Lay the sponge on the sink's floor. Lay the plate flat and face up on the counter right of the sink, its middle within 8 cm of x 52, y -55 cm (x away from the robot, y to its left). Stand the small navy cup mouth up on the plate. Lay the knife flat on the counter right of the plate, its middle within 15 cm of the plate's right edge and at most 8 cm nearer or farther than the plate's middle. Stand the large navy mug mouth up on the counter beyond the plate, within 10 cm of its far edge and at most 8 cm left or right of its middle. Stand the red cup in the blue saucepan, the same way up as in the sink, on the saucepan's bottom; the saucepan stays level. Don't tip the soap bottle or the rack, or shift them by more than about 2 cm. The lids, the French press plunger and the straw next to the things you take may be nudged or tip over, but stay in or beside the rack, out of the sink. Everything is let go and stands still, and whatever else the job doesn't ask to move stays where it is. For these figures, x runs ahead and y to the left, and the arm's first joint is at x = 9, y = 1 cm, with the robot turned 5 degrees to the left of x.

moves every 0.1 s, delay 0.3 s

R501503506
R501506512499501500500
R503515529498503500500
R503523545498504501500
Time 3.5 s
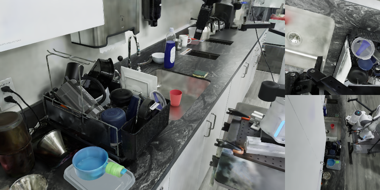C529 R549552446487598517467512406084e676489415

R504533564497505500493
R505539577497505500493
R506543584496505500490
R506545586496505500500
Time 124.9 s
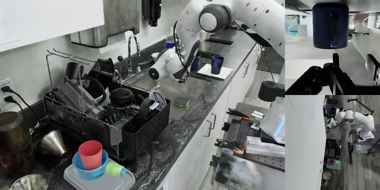C529 R562629602552514584415498553041e578534482

R505503493493501502500
R504507497495501502500
R503507500496501501500
R502506501496501501500
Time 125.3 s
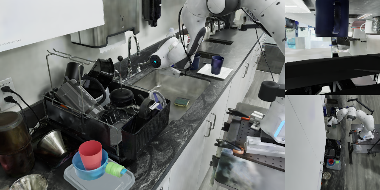C529 R562623598550522584414499552041e581522480

R501505502496501502500
R500503503497501501500
R500501503
R499500502
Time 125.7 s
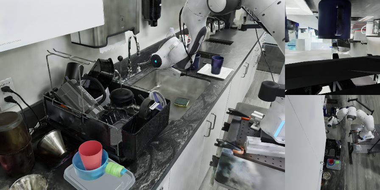C529 R563625597551524583415500552041e582521480

R498500502
R497501501
R498501501
hold
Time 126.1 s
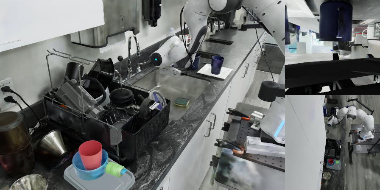C529 R563625597551526582415501553041e583521480

hold
hold
hold
hold
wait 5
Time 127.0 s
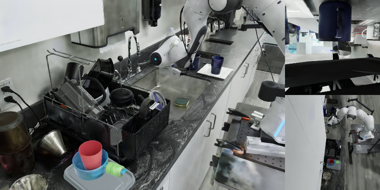C529 R563625597551526582415501552041e583521480

hold
hold
hold
hold
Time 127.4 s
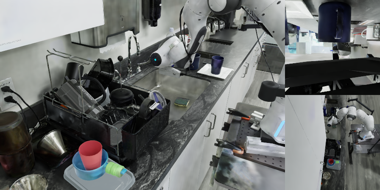C529 R562625597551526582415501552041e583522481

hold
hold
hold
hold
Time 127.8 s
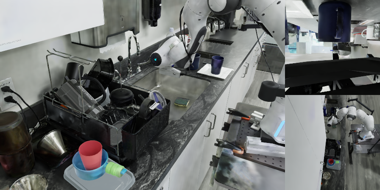C529 R563625598551526582415501553041e583522481

hold
hold
hold
hold
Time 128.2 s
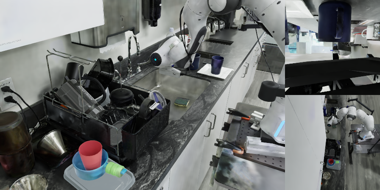C529 R563625598551526582415501553041e583522481

hold
hold
hold
hold
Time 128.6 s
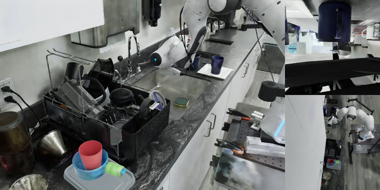C529 R563625598551526582415501553041e583522481

done
